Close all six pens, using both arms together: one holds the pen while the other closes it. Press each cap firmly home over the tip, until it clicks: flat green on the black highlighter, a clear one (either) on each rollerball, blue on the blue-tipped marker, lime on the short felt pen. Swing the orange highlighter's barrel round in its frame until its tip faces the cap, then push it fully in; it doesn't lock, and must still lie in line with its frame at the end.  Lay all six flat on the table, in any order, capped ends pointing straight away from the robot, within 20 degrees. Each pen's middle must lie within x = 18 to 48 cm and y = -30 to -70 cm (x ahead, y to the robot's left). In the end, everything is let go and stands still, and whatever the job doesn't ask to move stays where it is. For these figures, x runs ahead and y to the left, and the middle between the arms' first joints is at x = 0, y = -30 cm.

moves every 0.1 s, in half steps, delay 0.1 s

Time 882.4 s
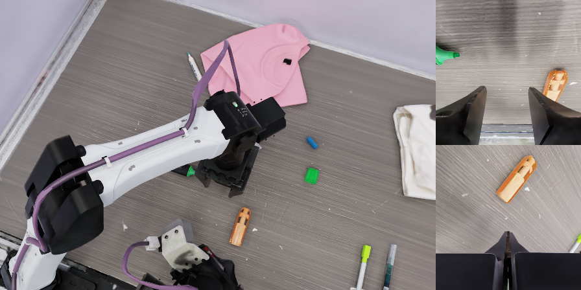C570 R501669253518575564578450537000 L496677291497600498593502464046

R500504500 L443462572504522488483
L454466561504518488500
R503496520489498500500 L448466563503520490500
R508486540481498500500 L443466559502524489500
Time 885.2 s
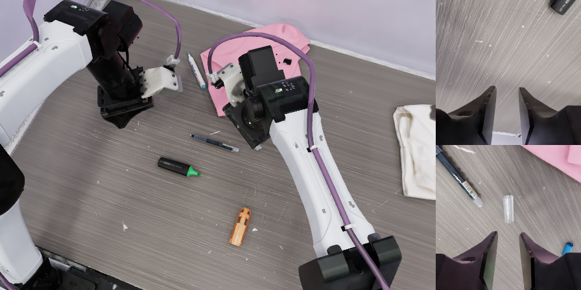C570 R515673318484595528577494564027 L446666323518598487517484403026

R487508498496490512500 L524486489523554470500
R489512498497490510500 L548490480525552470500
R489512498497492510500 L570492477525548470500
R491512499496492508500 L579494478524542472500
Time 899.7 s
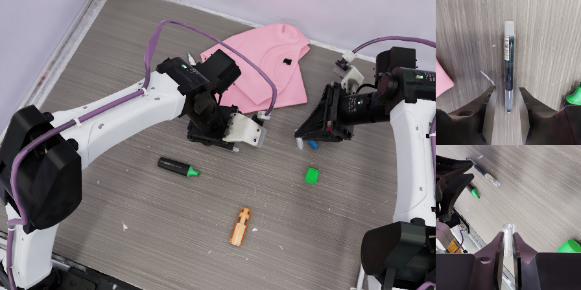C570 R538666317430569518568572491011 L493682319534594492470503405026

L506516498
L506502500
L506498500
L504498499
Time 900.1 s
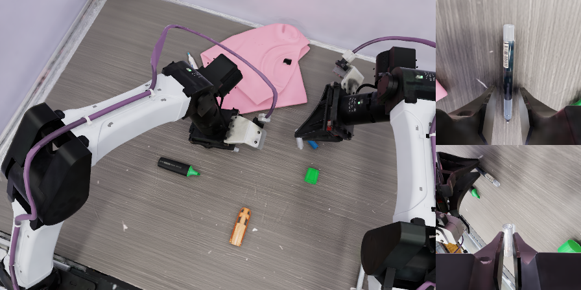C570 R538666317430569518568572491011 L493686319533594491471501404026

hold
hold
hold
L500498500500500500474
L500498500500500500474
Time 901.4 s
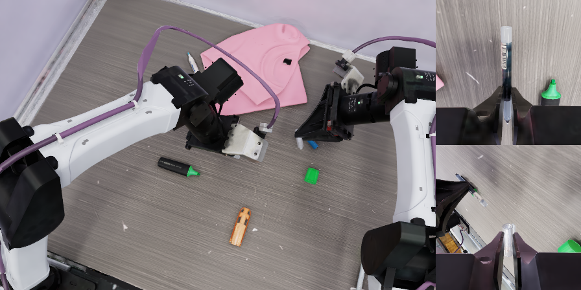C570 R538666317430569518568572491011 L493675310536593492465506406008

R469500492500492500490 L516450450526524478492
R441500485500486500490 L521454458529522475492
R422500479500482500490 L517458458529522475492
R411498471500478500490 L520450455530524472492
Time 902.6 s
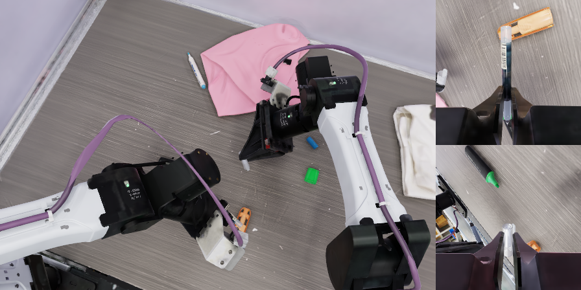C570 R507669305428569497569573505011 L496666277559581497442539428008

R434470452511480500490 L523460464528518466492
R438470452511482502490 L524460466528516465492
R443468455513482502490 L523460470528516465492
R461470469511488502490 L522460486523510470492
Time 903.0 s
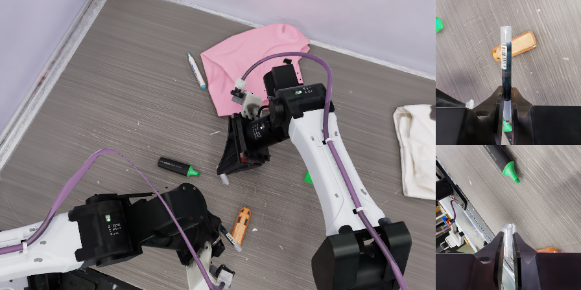C570 R496670297428569489568573512011 L497665267567574495440551438008

R470470475513490502490 L520462497522508473492
R477472477511492502490 L519466506520506474492
R480472473510492503490 L514472503519506476492
R479470476511492502490 L512472504518506479492
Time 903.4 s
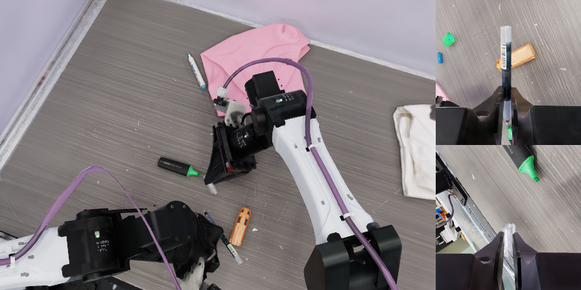C570 R490670292429569485567573516011 L498664264572569495441558444009

R480470480511492502490 L515468505516506479492
R485470482510494503490 L515468505516504479492
R488472485510494503490 L513470506515504482492
R490472484509496501490 L512472504513504483492
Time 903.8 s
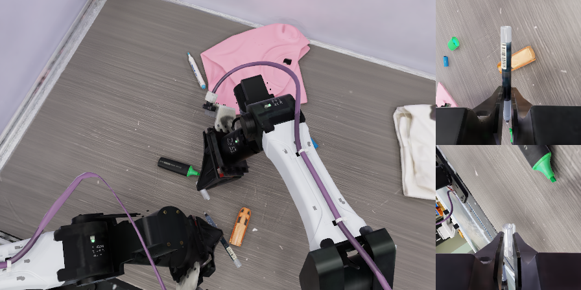C570 R486670289429569483566573519011 L498664262575566495442562448009

R489472483509494501490 L513470506513504483492
R489470483510494503490 L510472505513504483492
R495470487510496503490 L510472505511502483492
R499470492510498503490 L511470507510502486492
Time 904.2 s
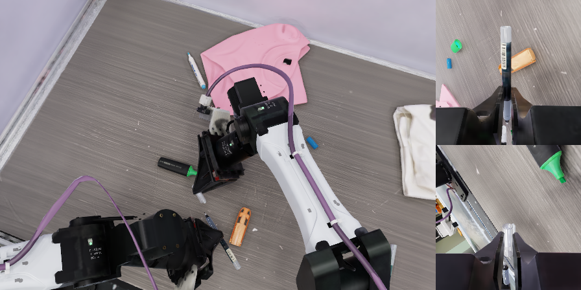C570 R484670287430569481566573520011 L497664262576564495442564450009

R502470495510498503490 L513470508510502486492
R503470497510500503490 L512472509510500488492
R503470497510500503490 L512472509509500488492
R503470497510500503490 L509474507509500488492
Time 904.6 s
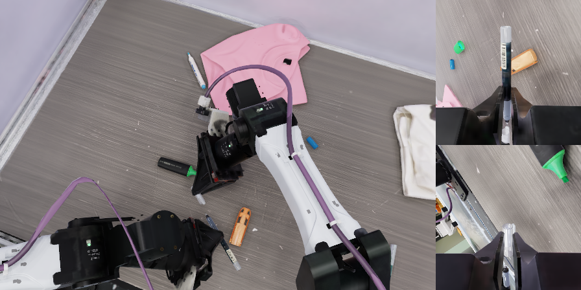C570 R484670287430569481566573521011 L498663262578563495443566451009

R502472499510500503490 L507484508506500494492
R501480502507500502490 L503492508
R503496501 L499502504
R502508499 L499504504
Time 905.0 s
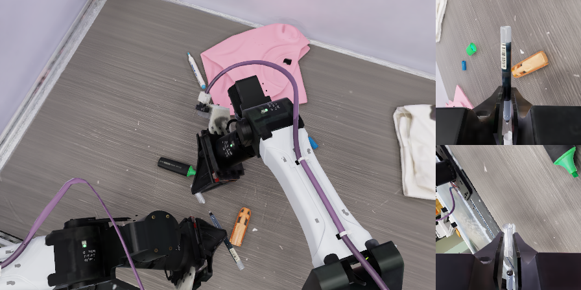C570 R484665287429568485564573524011 L499660262581559496446570454008

R501512497 L499504503
R502512499 L499504503
R502510499
R500508500 L498504501
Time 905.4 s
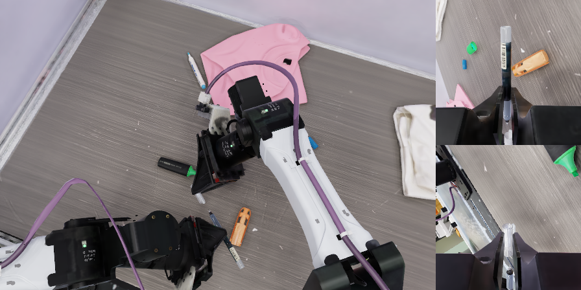C570 R484665287429569485565572524011 L499660263580559497446570454008

R500508500
R500508500
R500506500
R500506500
R500506500
R500506500
R500506500
R500506500
R500506500
R500506500
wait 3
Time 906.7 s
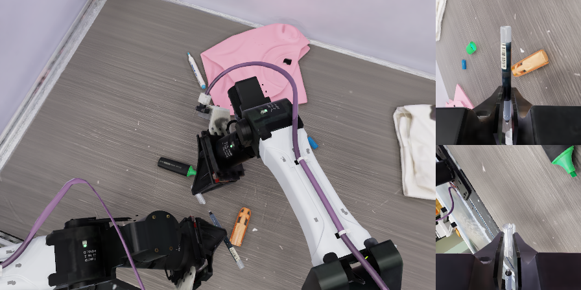C570 R484666287429569484565572523011 L499660263580559497446570454008

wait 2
L498502501
L496504501
L495504504
L493504505
L492506507
L490506508
L491504505
L494504502
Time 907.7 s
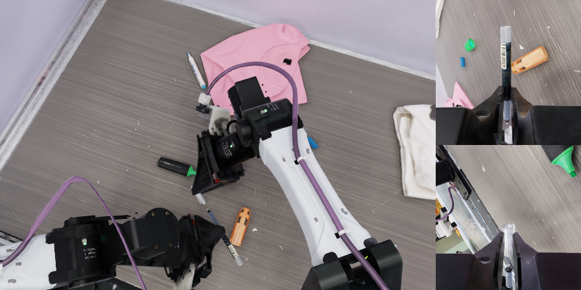C570 R484666287429569484565572523011 L498661264580560497446570453008

L496502499
L496500499
hold
hold
hold
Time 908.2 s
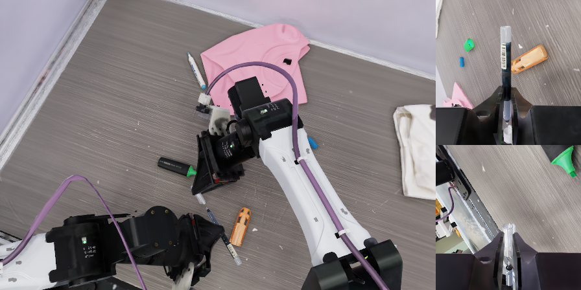C570 R484666287429569484565572524011 L498661264580560497445570453009

hold
hold
hold
hold
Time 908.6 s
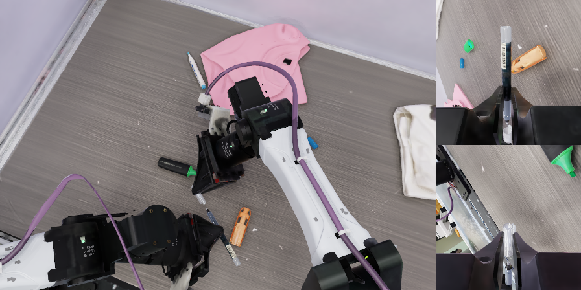C570 R484666287429569484565572524011 L498661264580560496445570454008

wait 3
L499502504
L499502504
L500502506
L498502507
L498502507
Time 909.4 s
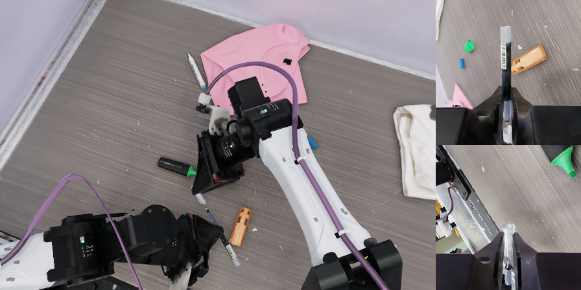C570 R484666287429569484565572524011 L498661264580560496445570454008

L498502505
L499502503
L499502503
L497502503
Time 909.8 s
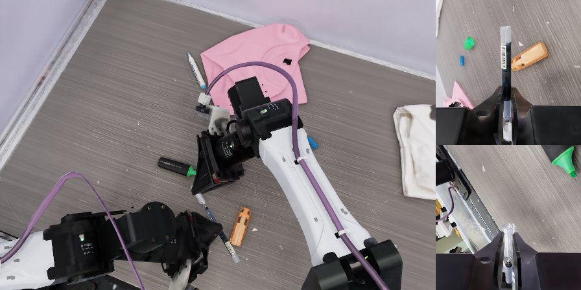C570 R484666287429569484565572524011 L497661265580560497446570453008

L497504503
hold
hold
L501502496
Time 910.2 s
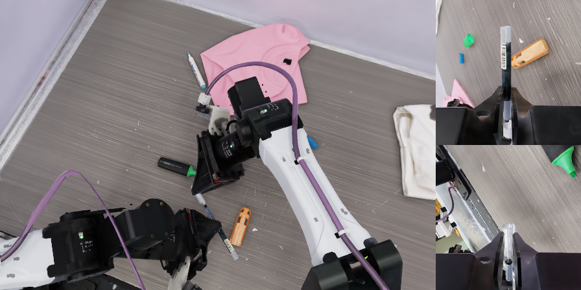C570 R484666287429569484565572524011 L497662266580560497446570453008

L501502496
L501502496
hold
hold
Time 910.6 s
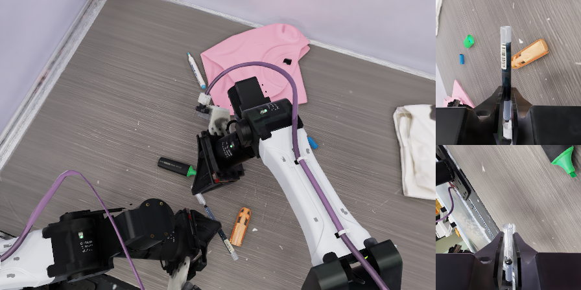C570 R484666287429569484565572524011 L497662266580560497446570454008

L498502505
R501500502 L491504512
L488504519
R501498502 L488504519
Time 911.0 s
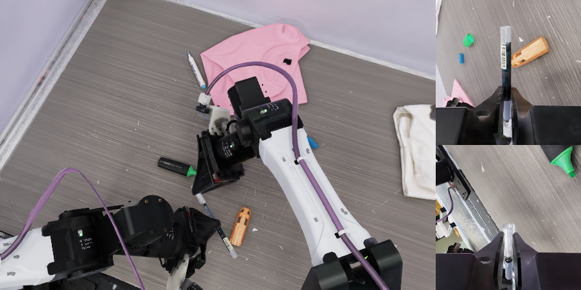C570 R485666287429569484565572524011 L496662267580560497446570453008

R503498501 L487504517
L486504520
R508496480489500498490 L482504532505492502492
R514494461476500494490 L475506543511482507492
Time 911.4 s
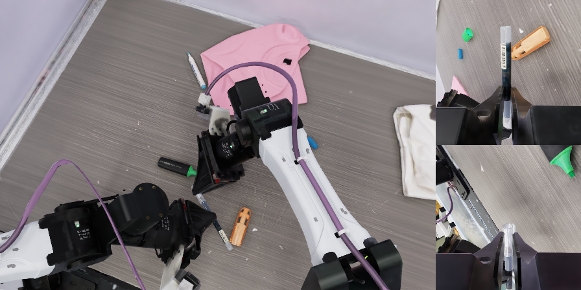C570 R485666287430569484565572524011 L494663270580559496446570454008

R519492442466500489490 L468508558514472510492
R525492423457500486490 L459512576517464513492
R533494403445498482490 L450518592521456518492
R541494383432500478490 L442524610525448521492
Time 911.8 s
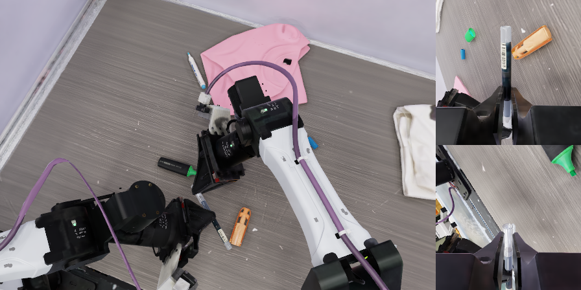C570 R485665287430569484565572523011 L494662271581558496447571454009

R540494386434500477490 L443524608525448521492
R538492388435500479490 L445522607525448521492
R538492388435500479490 L442522606525448521492
R538494388435500479490 L442522606525450523492
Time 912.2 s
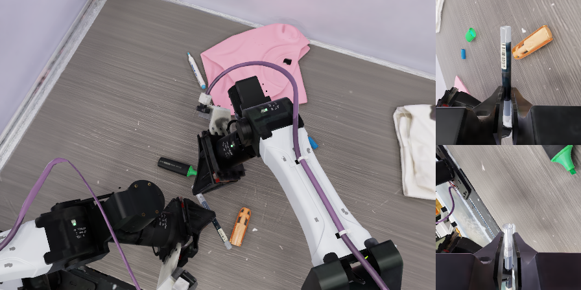C570 R485665286430569484566572523011 L494662271582558496447571454009

R538492388435500479490 L442522606525450523492
R538492388435500479490 L442522606525448523492
R529496411447500483490 L454520585519458519492
R521498433459498487490 L464516564516466515492
R516500450469498490490 L473514550514474514492
R512500464476500492490 L479512537511478513492
R508502474483500495490 L483512530509482512492
R508502474483500495490 L485512529509484512492
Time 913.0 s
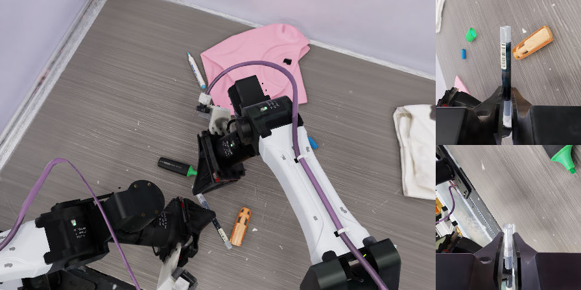C570 R485665286430569483566572522011 L494662271582557496448571454008

R505502483489500498490 L488510521508486510492
R502502489493500498490 L490508514505490509492
R501504496496500499490 L495508508505492509492
R498504501498500501490 L497506503503494508492
R496504506501500502490 L499506498503496508492
R495504510504500501490 L501506497502498506492
R494504513505500502490 L504504492499500504492
R495504510 L502504493
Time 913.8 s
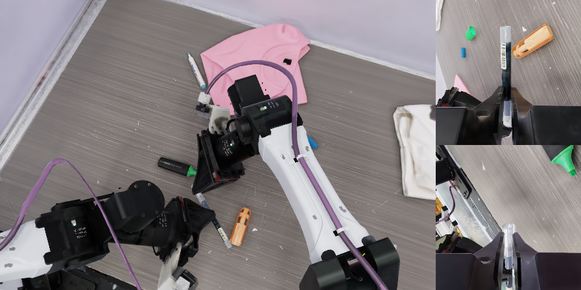C570 R485666287430569483565572523011 L494662271582558497448571454008

R495504510 L502504495
R495504510 L504504494
R495504510 L504504494
R495504510 L504504492
R495504510 L504504492
R495504510 L504502494
R497502510 L504500494
R497500510 L504498492
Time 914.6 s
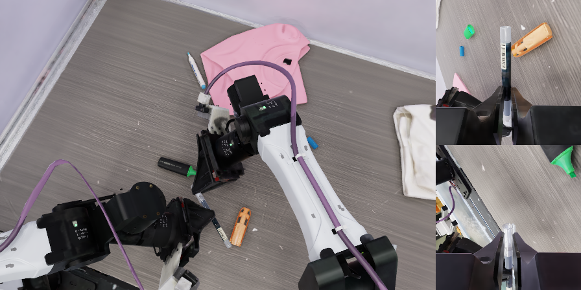C570 R484666287429569482565573523011 L494663271581559498447571453008

R497498510 L504496492
R497496510 L504496492
R498496507 L504496492
R498498507 L504496492
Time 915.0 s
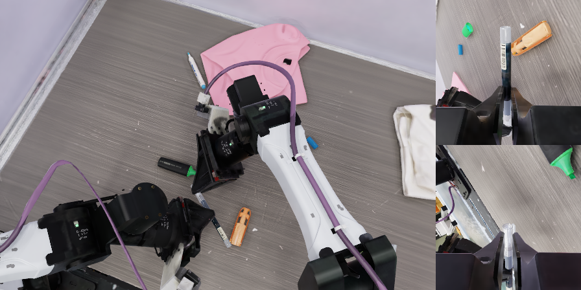C570 R484666287429569482565573523011 L494663272580560499447570453008

R498498507 L504496492
R498498507 L504496492
R501500504 L501498497499502498524
R503500503500500500490 L499500503500500500524
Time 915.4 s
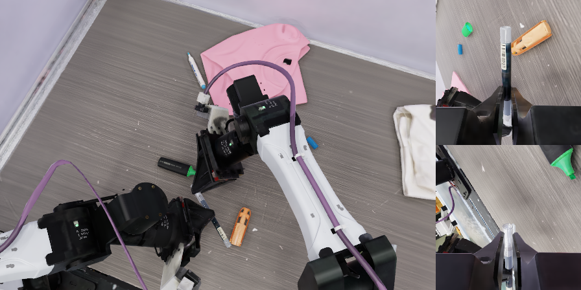C570 R484666287429569482565573523011 L494663272580560499446570453009

L499500503500500500521
R508500487492498496490 L496500518504492499500
R510508475488498496490 L484488527506490498500
R511512471485498495490 L472478529506490498500
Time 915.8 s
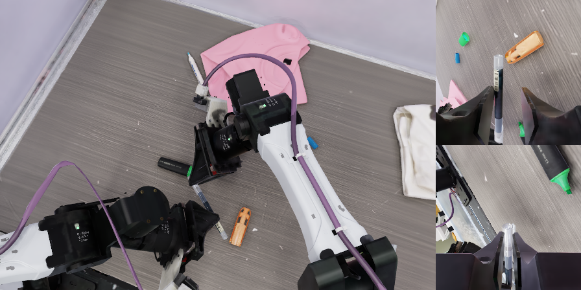C570 R483665291428568488563572528011 L494663268579560494444569454031

R513512470485498495490 L449460529506490498500
R511512473485498495490 L430446530508490497500
R510510475487498494490 L439456532508490499500
R536508476496506489490 L444476546498488507500
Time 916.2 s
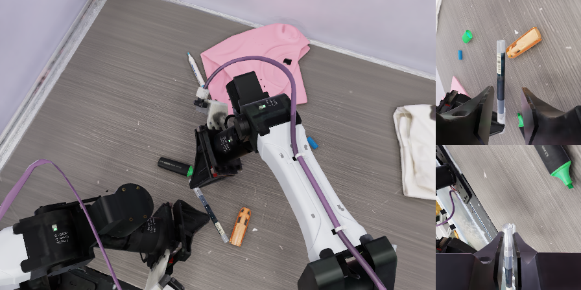C570 R483665289429568485564573525011 L489658268581559494446570453031

R563510475504514482490 L451496558486486516500
R572502481512516479490 L451502564483484519500
R580468505527520480490 L457508562477484519500
R582452521539524479490 L460518555473488518500
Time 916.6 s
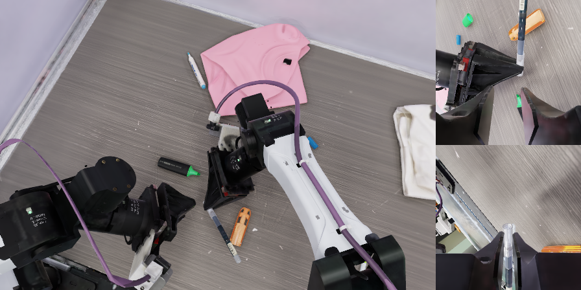C570 R493672281436575481573566516011 L482655275578563493445561443031

R574460516533522480490 L465516551475488513500
R578474510529524475490 L467520555472486512511
R581482513527526473490 L468522552472486510511
R576488509523524477490 L471518549475486507508
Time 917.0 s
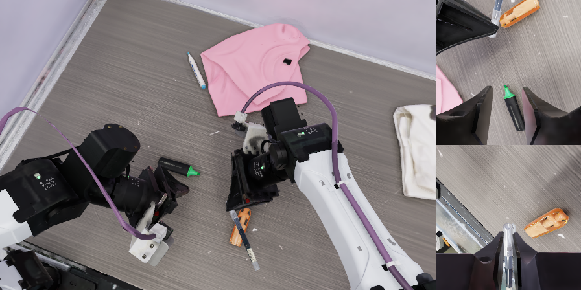C570 R503670279443582493580558516011 L480657280574566487445549432038

R583484511525528474490 L472518551472486506500
R588480513528528473490 L471520549470484505500
R577480513525526476490 L475518547474484503500
R583482511527528473490 L475522549473482501500
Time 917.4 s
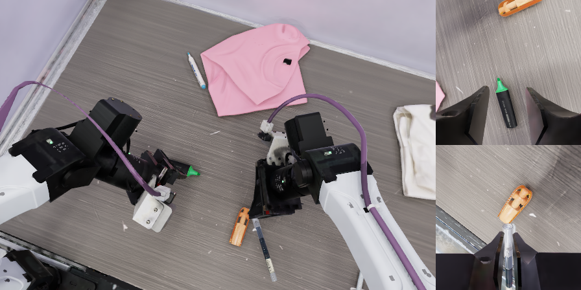C570 R515671275453588502588546509011 L478660287573565481449535421042

R588484513526530472490 L472524546470482500500
R578488510523526475490 L474520546472482499500
R585486512524528472490 L475526549470480498500
R589488510523530470490 L474530546467478497500
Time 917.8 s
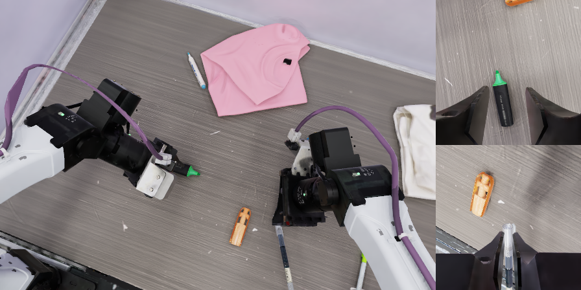C570 R526672273465593511594535501011 L476663293575562477454522414042

R580490509522528473490 L477526542471480498500
R586488509521530471490 L475542543471478496500
R591490512523530470490 L475554543470478494500
R583490511522528473490 L476554540475478494500
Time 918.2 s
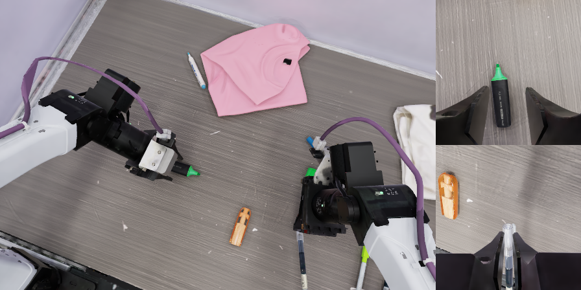C570 R537673270478596517597524492011 L475669297577557473461509408042

R588494509521530471490 L481538535485482495500
R593496509523532468490 L486514526496488495500
R584496510521528471490 L487500517501492496500
R583504511521528471490 L482502515501492497500
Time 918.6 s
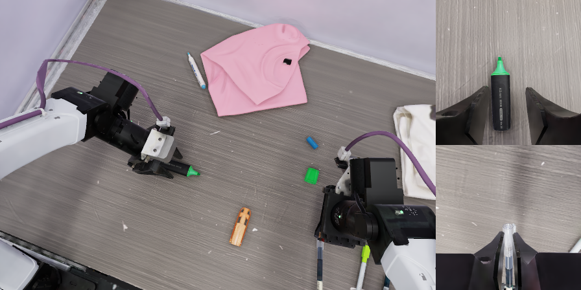C570 R549675267492597522597513482011 L475674300580553472466501406042

R576508517522526473490 L480504516502492499500
R570512517521526475490 L480504516503492501500
R562508520522522477490 L483506511501494502500
R546506528522518484490 L487506505
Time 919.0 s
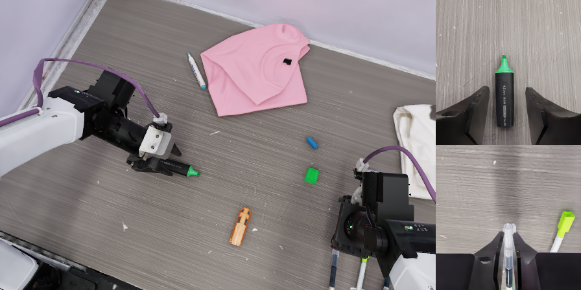C570 R558680264503597523596503473011 L474674302581553474468502405042

R532504531521512486490 L491506499
R524502532520510491490 L494504496
R520498531518508491490 L496504495
R518502527516508492490 L497502497
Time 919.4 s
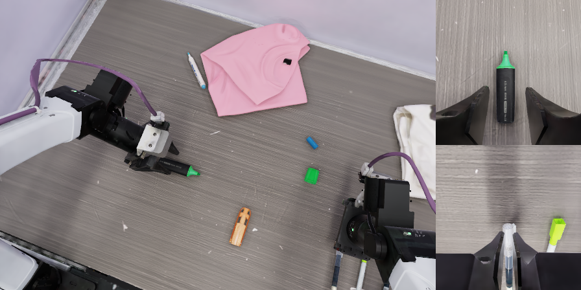C570 R560683264507596526595501470011 L473674302581553475470501405042

R518502527514508493490
R518504526512508493490
R517506524512508493490
R518508521510508492490
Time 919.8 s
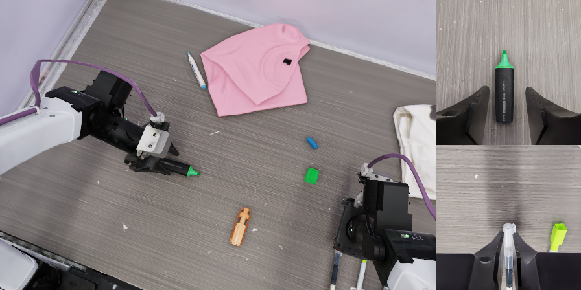C570 R560684265507596528595501470011 L473674302581553475470501405042

R518506519510508492490
R518500521510508492490
R516498522511508494490
R516496522511508494490
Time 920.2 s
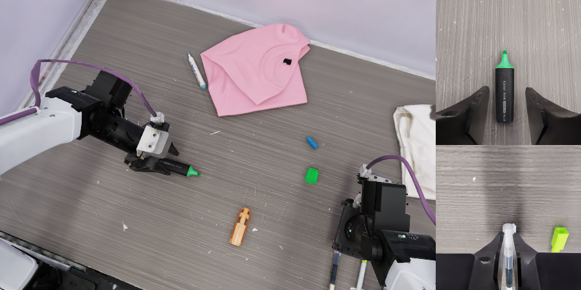C570 R560686265508596528595501470011 L473674302581553475469501405042

R516496520509508495490
R515496518509508495490
R514496516507508495490
R510496511505506496490
